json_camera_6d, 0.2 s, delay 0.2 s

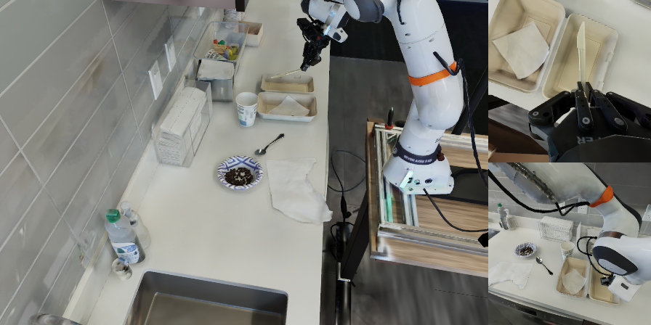R 251 -399 1570, -37 69 62, -22 -72 66, 10. Camera 994, 0 -68 -73
{"arm": {"position": [0.251, -0.399, 1.570], "rotation": [-0.902, -0.104, -0.420, -0.225, -0.717, 0.660], "gripper": 0.010}}

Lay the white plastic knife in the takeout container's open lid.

{"arm": {"position": [0.257, -0.370, 1.604], "rotation": [-0.876, -0.138, -0.462, -0.237, -0.712, 0.661], "gripper": 0.000}}
